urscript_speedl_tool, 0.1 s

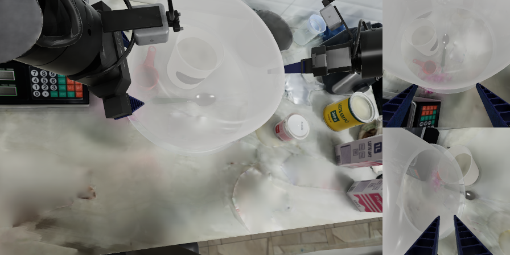R 345 452 294, -68 72 15, 70 57 43, 26. L 44 429 224, 60 77 22, 26 7 -96, 103. Camera 708, 31 91 29, 95 -32 0

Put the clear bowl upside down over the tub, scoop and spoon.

speedl(in_tool([0.123, 0.076, 0.011, 0.01, 0.19, -0.13]), a=5) # right
rq_move(180) # right
speedl(in_tool([0.034, -0.136, 0.042, 0.06, -0.16, -0.02]), a=5) # left
rq_move(0) # left
